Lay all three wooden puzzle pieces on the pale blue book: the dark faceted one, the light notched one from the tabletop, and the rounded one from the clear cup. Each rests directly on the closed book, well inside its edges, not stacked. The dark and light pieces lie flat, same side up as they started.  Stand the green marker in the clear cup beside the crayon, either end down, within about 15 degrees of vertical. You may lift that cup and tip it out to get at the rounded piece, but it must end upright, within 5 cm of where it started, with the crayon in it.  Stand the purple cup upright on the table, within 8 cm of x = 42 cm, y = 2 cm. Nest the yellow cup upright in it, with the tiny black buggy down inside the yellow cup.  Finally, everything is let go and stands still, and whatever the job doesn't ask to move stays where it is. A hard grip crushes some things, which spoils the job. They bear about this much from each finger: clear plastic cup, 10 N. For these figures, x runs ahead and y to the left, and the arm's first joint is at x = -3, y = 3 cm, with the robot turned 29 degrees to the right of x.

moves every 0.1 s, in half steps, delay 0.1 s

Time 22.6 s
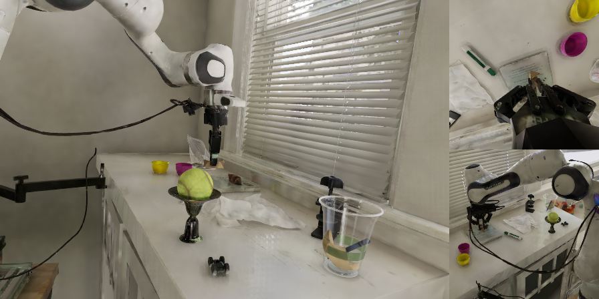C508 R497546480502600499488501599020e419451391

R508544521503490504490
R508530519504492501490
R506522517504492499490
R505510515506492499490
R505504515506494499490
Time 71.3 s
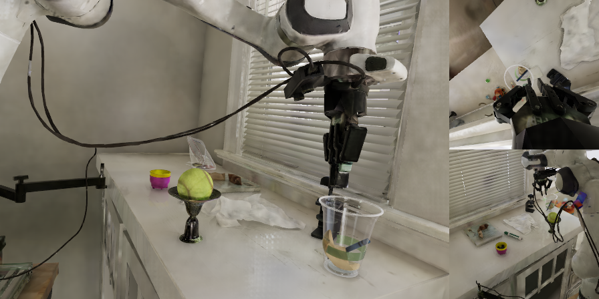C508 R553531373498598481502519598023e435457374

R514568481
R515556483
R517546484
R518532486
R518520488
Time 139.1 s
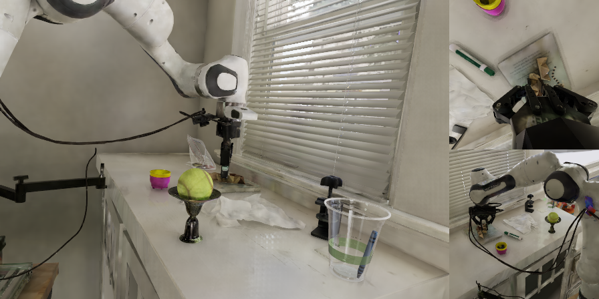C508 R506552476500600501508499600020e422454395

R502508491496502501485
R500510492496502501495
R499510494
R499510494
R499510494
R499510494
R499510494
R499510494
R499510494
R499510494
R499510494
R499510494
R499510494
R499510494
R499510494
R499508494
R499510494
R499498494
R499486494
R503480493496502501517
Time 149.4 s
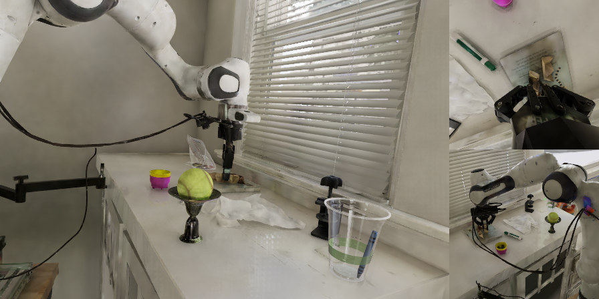C508 R507554474499600499496501600018e423455395

R476504481504476499490
R485512487504486499490
R491512494506492499490
R496510499506496499490
R498506502507498496490
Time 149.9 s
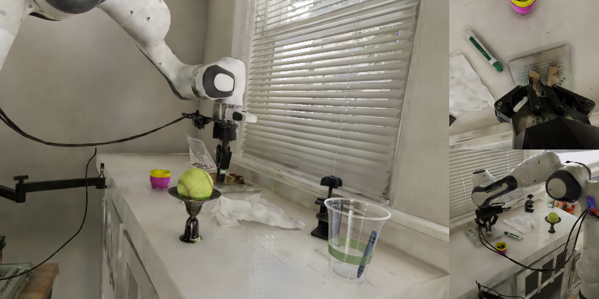C508 R503555471498600497483503599018e420452393

R501502504507498496490
R501500504507498496517
R500500502505498497517
R500500500506498499517
R500500498504500499509
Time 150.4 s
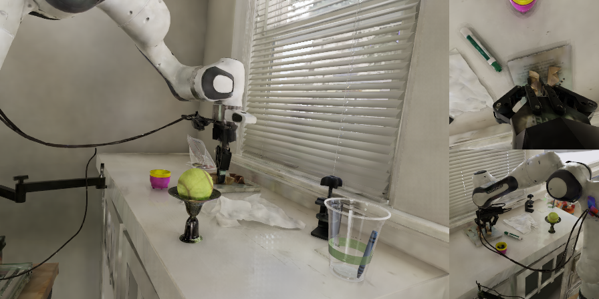C508 R503555471499600499483501598029e420452393

hold
hold
hold
R499500504
hold
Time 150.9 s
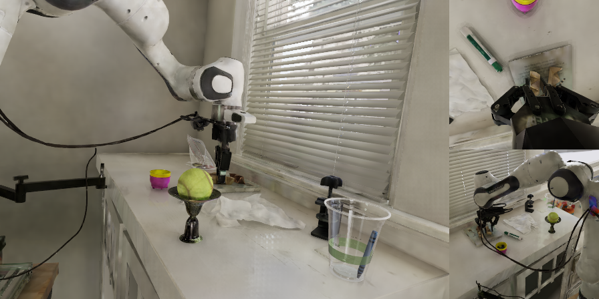C508 R503555471500600500482500598034e420451392

hold
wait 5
R502472500
R500446498
R480426455501484487500
R457416409503466475500
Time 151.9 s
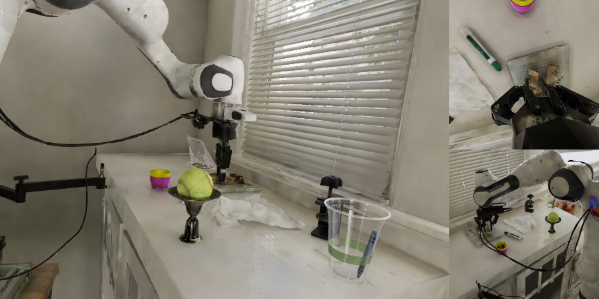C508 R503552471501600501482499598034e417450390

R434430369510450461500
R418450341516438450500
R405472328522434447500
R395492317524432446500
R392512324524440456500
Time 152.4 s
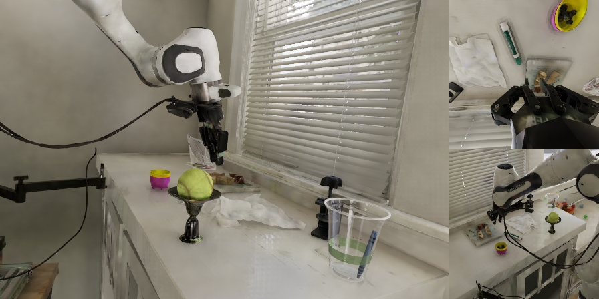C508 R498539455524596518449497586034e394440375

R396520342521448463500
R415510385517464474500
R433498424513476483500
R454492465508484490500
R474490491507490494500
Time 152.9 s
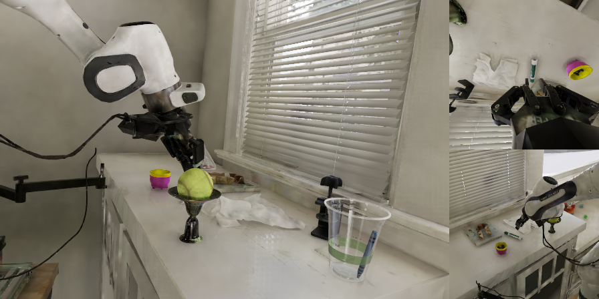C508 R485541429534587534429500570034e370441354

R487492505505494497500
R494496509
R498498509
R500498508
R499498506
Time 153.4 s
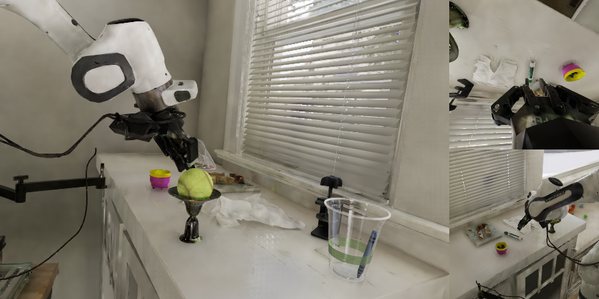C508 R482540428535586537427500568034e367442350

hold
hold
hold
hold
hold
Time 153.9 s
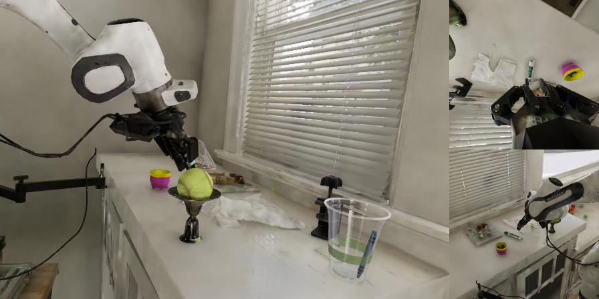C508 R482540429535586538427500568034e368442350

R505522505498504500507
R508544511498510500507
R511570514498510500506
R512588518498510502500
R512584518498508502500
R513572514498506502500
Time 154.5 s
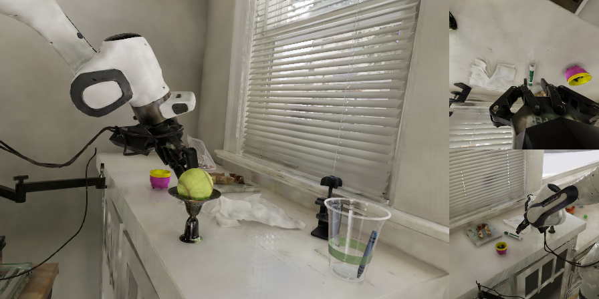C508 R483550430537585537430500571041e374440353

R514554509
R514542507
R511526506
R509514506
R509506506
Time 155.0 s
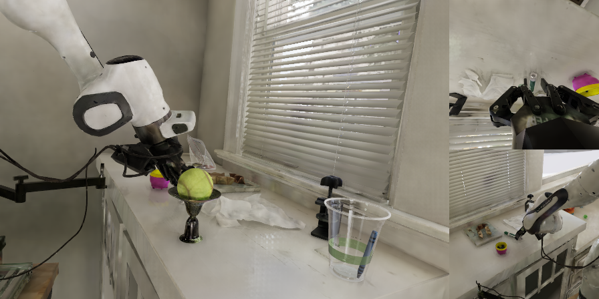C508 R483557431537586536431500572041e383439358

R509502506
R509500504
R509500504
R509500504
R509500504
R507502503
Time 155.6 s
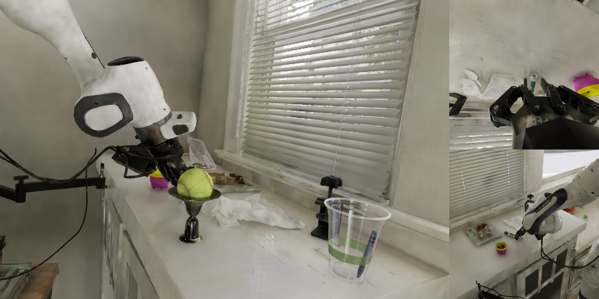C508 R484557431537586536431500572041e384439358

R503502504
hold
hold
hold
hold
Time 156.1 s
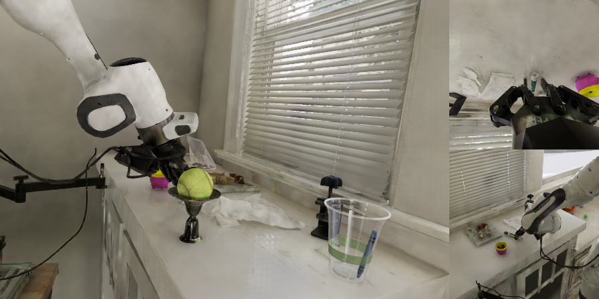C508 R485558431537586536431500572041e385439359

hold
R498498498500500500460
R498498498500500500460
R498498498500500500460
R498498498500500500471
R498498498500500500481
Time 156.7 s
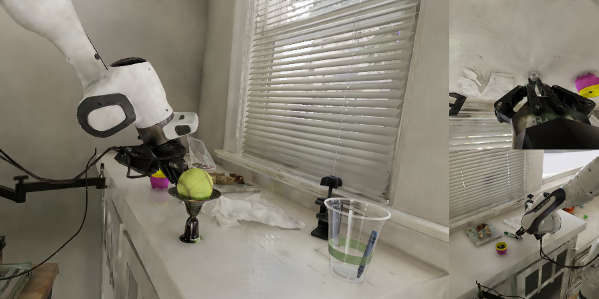C508 R485558431537586536431500572018e385439359

R498498498500500500483
R498498498500500500483
R498498498500500500483
hold
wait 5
R498502498
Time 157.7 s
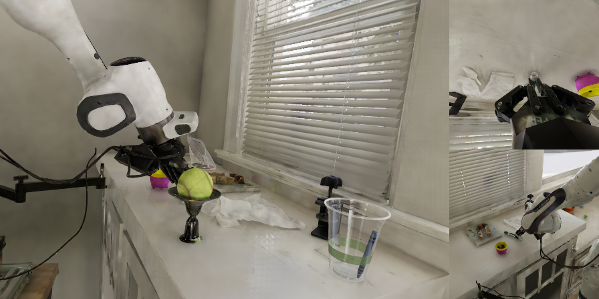C508 R485557432537586536431500572017e384439359

R496502499
R496502499
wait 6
R502470500
R504440499
R529402474493518507490
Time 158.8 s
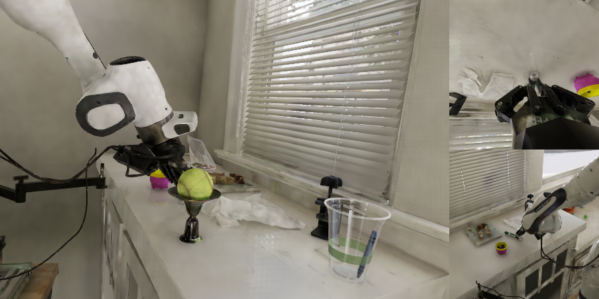C508 R484557431537586535430500572017e382439359

R557374451489538515490
R581368428483566526490
R593376417479588537490
R598392421481602549490
R604408430485610554490
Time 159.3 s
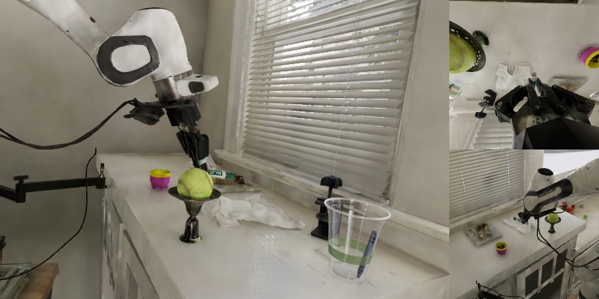C508 R493536418532594515458500591017e370440363

R610424440494612560490
R618438449503614563490
R623450454515614562490
R628456455523614561490
R626458460534612558490
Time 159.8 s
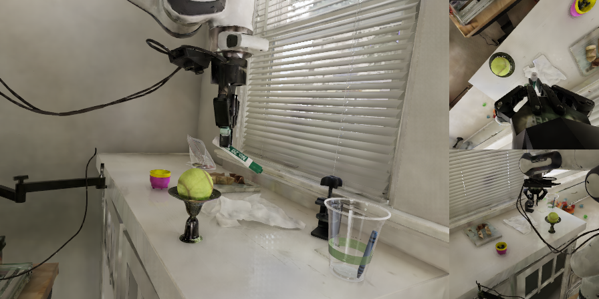C508 R505519401501600499531500595017e388439370

R625456462544612554490
R623456462549608547490
R621456463551606540490
R619458461554600532490
R615460462554596526490
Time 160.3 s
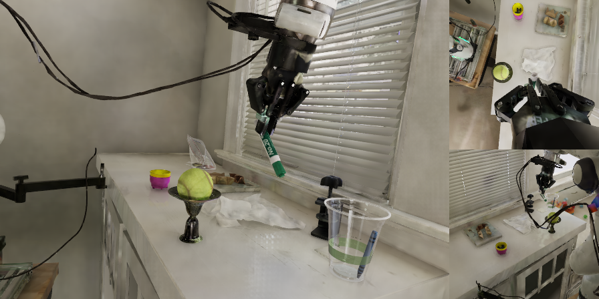C508 R522510387483593533587498549017e413444366

R612466460553590518490
R608468457551586512490
R613476454550584504490
R618484447546584497490
R617504443542576493490
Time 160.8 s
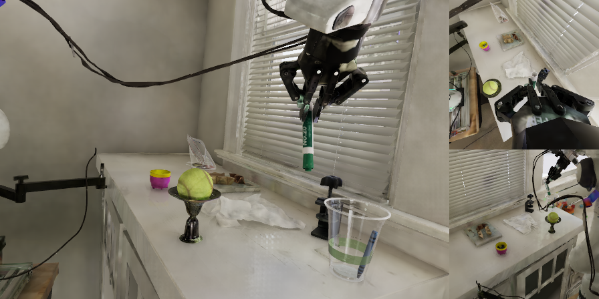C508 R539501375505576565600499494017e419447359

R612522440537570492490
R590536453527550494490
R574544464518532498490
R556538482510518500490
R544528497506512501490
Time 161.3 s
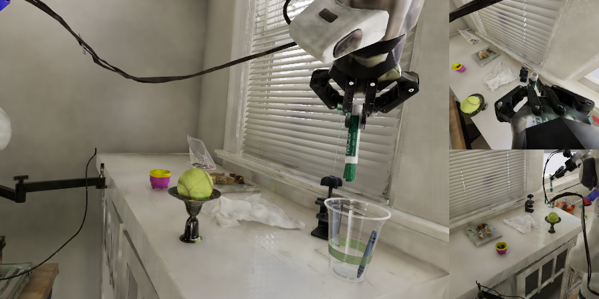C508 R552503364530563571593499462017e419447356

R537518503506508499490
R536510505506508499490
R534510505504508499490
R534510505504506499490
R530512506
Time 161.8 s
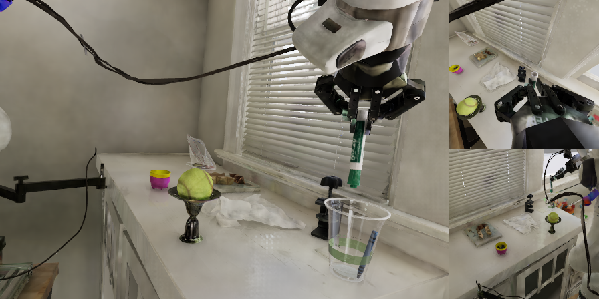C508 R554504363531562572591500460017e421448355

R524510505
R515508503
R508502498
R502496498
R498494498
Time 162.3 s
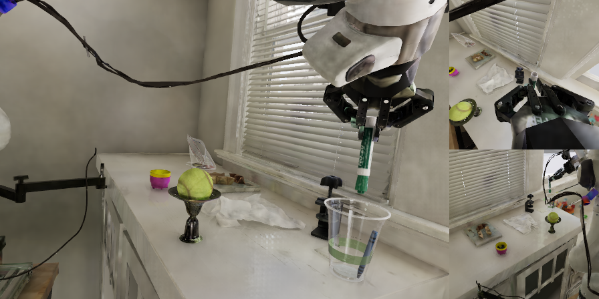C508 R558506364532561572591501458017e423449355

R496496499
R494498501
R492500502
R492500502
R492500502
R492500502
R492500502
R492500502
R492500502
R492500502
R492500502
R494500501
R494500501
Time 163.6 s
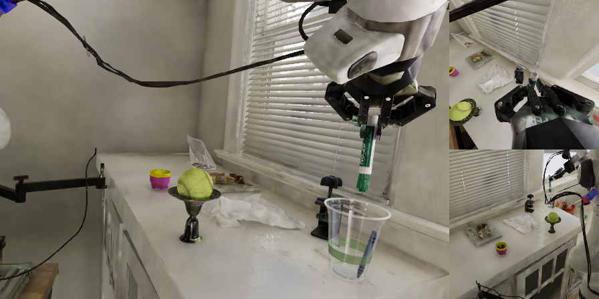C508 R558505364533561572591501458017e424450355

R496500501
hold
R498522500
R500546500
R502568500
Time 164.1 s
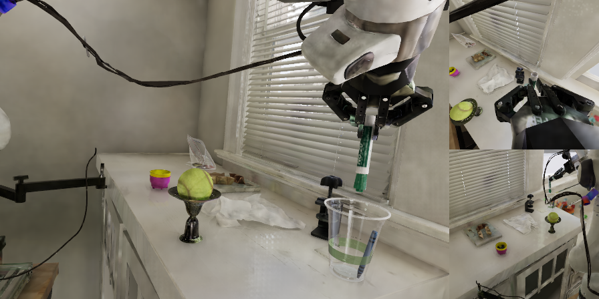C508 R557507364532561572591502458017e423449355

R508584498
R514592499499502494490
R520594500498502492490
R522586499498502492490
R524576499496502493490
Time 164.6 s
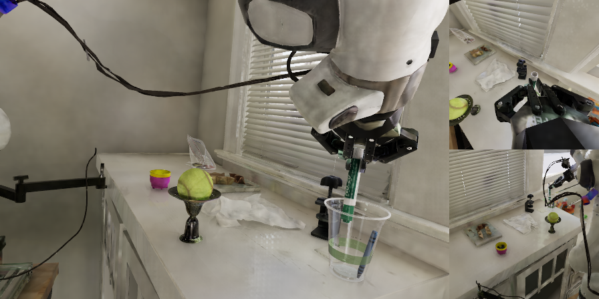C508 R555520364531562573591504459017e424450355

R524560499496502493490
R524548499498502492490
R524542499498502492490
R524540497498500492490
R524532497496500493490
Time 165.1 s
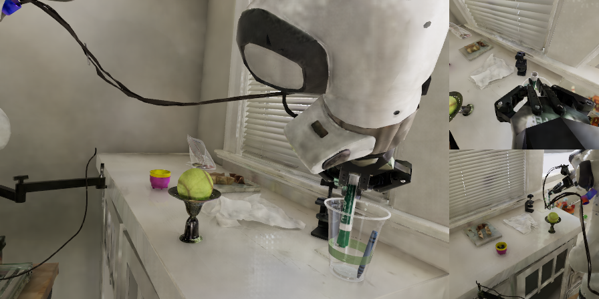C508 R555530364531561573591504458017e426451355

R524522499496502493490
R524514499496502493490
R522510499498502492490
R522508499499502494490
R522510499499502494490
